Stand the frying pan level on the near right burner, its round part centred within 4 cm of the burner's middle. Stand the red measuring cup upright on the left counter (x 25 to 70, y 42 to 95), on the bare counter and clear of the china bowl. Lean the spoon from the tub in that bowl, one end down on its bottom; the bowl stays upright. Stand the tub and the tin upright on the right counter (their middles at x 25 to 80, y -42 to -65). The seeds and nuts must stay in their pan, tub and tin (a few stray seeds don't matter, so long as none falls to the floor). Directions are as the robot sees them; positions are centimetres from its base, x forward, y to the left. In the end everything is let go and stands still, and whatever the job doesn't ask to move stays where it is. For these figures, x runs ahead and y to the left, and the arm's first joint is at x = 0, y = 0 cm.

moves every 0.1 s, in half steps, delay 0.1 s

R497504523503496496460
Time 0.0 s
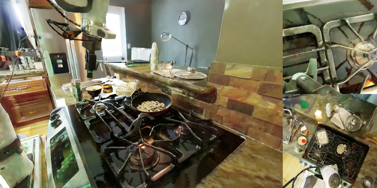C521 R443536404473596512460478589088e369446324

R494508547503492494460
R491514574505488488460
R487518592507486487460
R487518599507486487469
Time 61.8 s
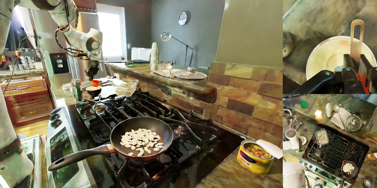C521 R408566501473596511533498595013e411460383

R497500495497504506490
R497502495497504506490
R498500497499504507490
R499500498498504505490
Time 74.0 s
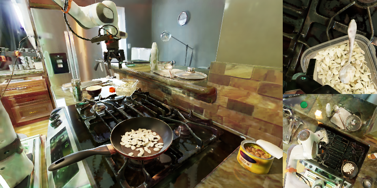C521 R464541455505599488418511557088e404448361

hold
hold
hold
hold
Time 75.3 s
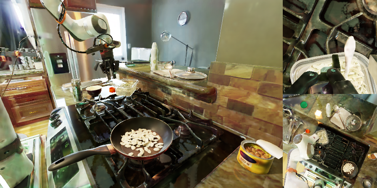C521 R459554452518596480414525545033e403448362

R502540476501500486500
R504538479503502489500
R506536483504502491500
R507526487502502492500
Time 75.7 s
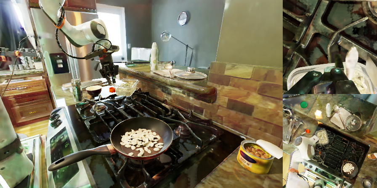C521 R459560450521596480414528544033e403448362

R506516490502502492500
R506508494502504492500
R504506495502504492500
R504506495502504492466
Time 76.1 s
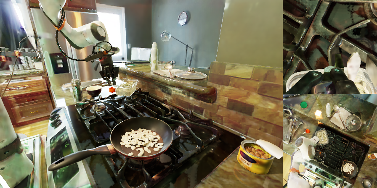C521 R459561449521596480415528544033e403448362

R504506495502504492466
R502504495502502495469
R500502496503502496478
R498500497501500497485
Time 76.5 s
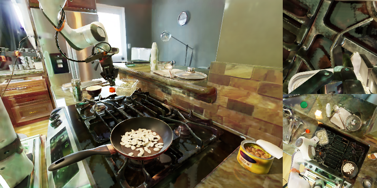C521 R460562449523595480416530545015e403448362

R497498495502500499485
R497498495500500500485
R497498495
R498498497
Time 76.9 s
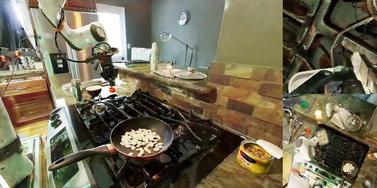C521 R460562449524595481416530545015e403448362

hold
hold
R500490500493500504490
R499480503487500510490
R500470504480500513490
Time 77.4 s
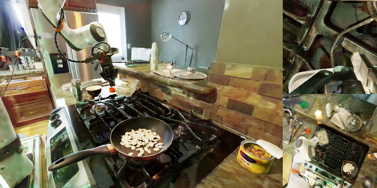C521 R460562448524595479416531545015e403448362

R501464513476500518490
R502464524474500524490
R502464531474500526490
R500468532477498524490
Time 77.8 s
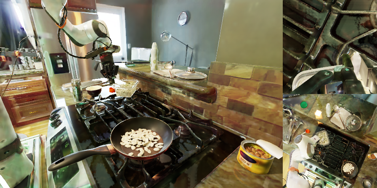C521 R460556446518593468415532543015e405449365

R499470531482498521490
R491472521489498518490
R486470512493498516490
R481460504495496512490
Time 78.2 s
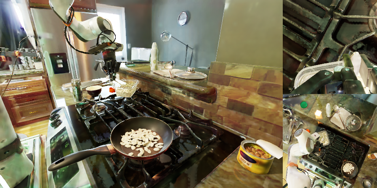C521 R460552447513591462414530542015e408451368

R478448501497496511490
R477422499499496510490
R476396498498496508490
R479394500498496508490
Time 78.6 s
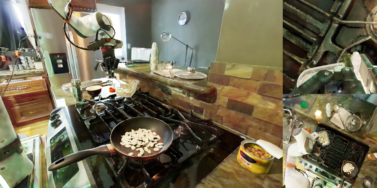C521 R459545446512591461414529542015e407450367

R480402502498496508490
R484436504499496510490
R487466505499496510490
R491486505499496510490
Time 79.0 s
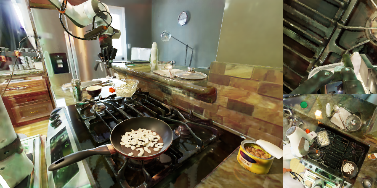C521 R457533446513591461414530542015e404449365

R492494507499496510490
R492494507499496510490
R492494507499496510490
R495494507498498508490
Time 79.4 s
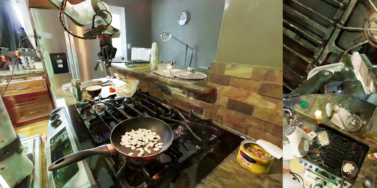C521 R456533446511591461413528541015e404449365

R499496507498498505490
R502500508
R501504506
R500504504
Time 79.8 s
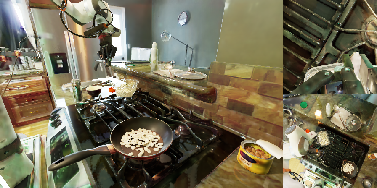C521 R456532446510591461412526540015e404449365

hold
hold
hold
hold
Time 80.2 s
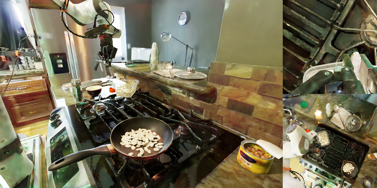C521 R456533447509591460412526540015e405449366

hold
hold
R501498497
R501498497
R501498497
R501498497
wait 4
R494500506500492500490
R488500516499484503490
R478502531498468505490
R473502542499456507490
R473504554499448510490
R474506560499446510490
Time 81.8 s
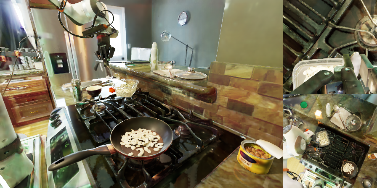C521 R451532451512591461406523525015e404449367

R475510567500444509490
R477514570501444511490
R479518574501444511490
R481520573500442512490
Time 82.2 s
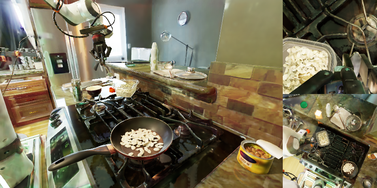C521 R445532458517592465402518499015e403450369

R483526572500442512490
R484530569500442512490
R484538566501444511490
R487544562501444511490
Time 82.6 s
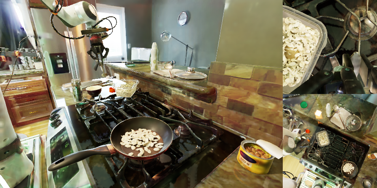C521 R441534465521593469405512472015e404451372

R489552559501442511490
R489560554501442511490
R489566550501442511490
R488568548501442511490
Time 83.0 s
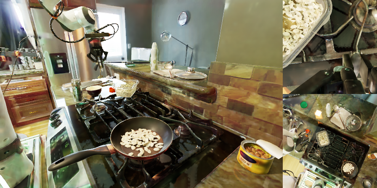C521 R438540472523594474415507448015e404453374

R487568546501442511490
R484570546501442511490
R484574541500452509490
R486580536501460506490
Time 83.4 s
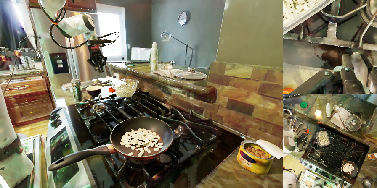C521 R436549477524595479430502428015e406454376

R487582530503470505490
R488582527502478503490
R491562521502486503490
R491554521504490503490
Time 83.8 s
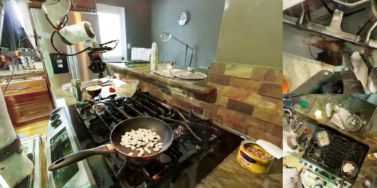C521 R434559479524595481437500422015e408456379

R493550520505492502490
R495548519505492502490
R493542516504494500490
R494538515504496500490
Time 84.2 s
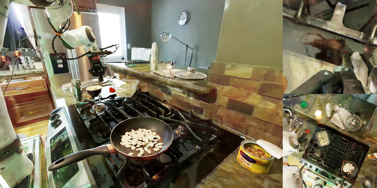C521 R434565480524595481439499421015e409458381

R494534515
R495534516
R495534516
R495534516
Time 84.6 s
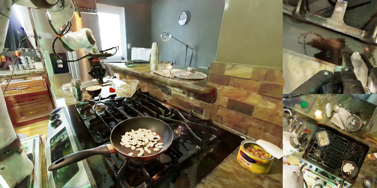C521 R433567481524595481440499420015e410459382

R494534515
R496528514
R498522513
R498518513506498499490
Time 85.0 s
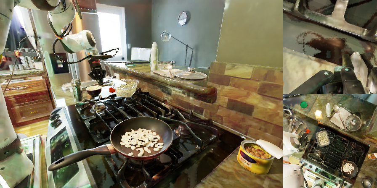C521 R433570481524595481440499420015e410460383

R498516513506498499490
R498514508
R498510505
R499504503
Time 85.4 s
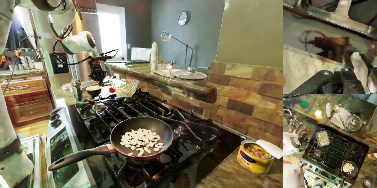C521 R432572482524596483441501419015e411460384

hold
hold
hold
R500498500500500500521
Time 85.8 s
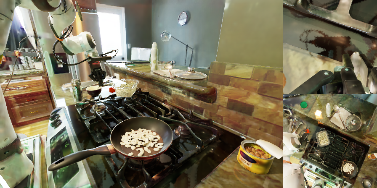C521 R432572483524596484441501419015e411460384

R500498500500500500521
R500498500500500500521
R500498500500500500514
R500498500500500500505
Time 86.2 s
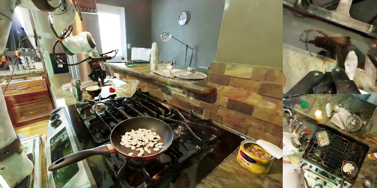C521 R432572483524596484441501419036e411460384

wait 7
R504476495
R509452492
R519422485500506500500
R525400475501512502500
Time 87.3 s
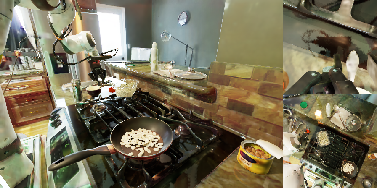C521 R434568483526596485440504420036e410459382

R527406466503522505524
R528420464504532507524
R529440461507540508521
R527454462508546507512
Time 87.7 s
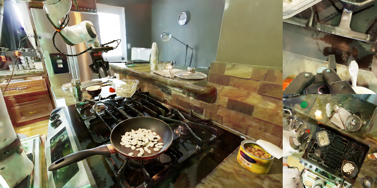C521 R439555480523596486430507429056e408455377

R527464462508550507500
R528466459508550507500
R527468458508552507500
R527470455511552508500
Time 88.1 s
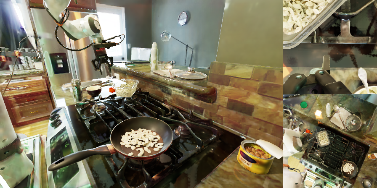C521 R445549478518598488414510450059e407453373

R529472454511552508500
R530474451510552506500
R531478453512552505500
R530482456513552507500
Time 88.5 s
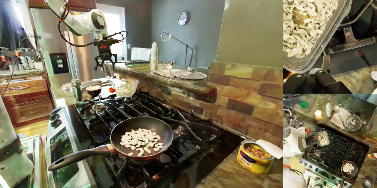C521 R452545473514599490404511475059e407451369

R531486457513550507500
R530488463515546506500
R520492470512536505500
R515494473509530504500
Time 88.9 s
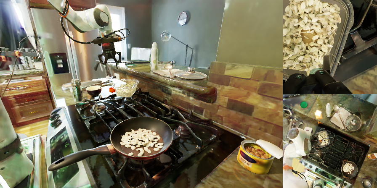C521 R458542468510599493401510498059e406449365

R510496476509528504500
R506496478507524505500
R506498478507522505500
R504498482506518503500
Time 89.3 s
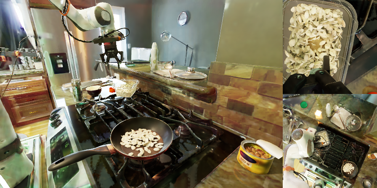C521 R461541466509600495401509511059e405448363

R504498482506518503500
R504498482506518503500
R505498484506516503500
R501500486505512504500
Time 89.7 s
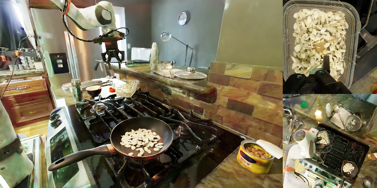C521 R463540465509600497402509519059e404448362

R498502488503508505500
R492502491503504505500
R491504491
R492504493
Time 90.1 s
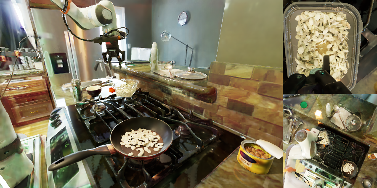C521 R463540464508600497403508522059e404448362

R493504492
R493502492
R497500495
R498500497
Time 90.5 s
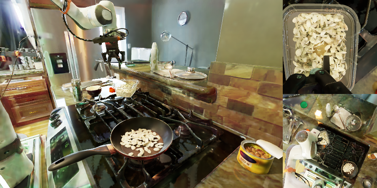C521 R462540463507600498403507523059e404448361

hold
hold
hold
hold
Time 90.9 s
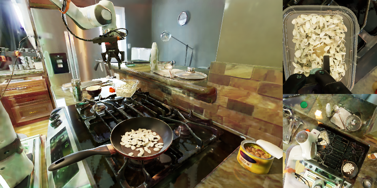C521 R462540463507600498403507523059e403447361

R500518512499498498472
R500536521498500497472
R499560535499500494475
R497580548497500490484
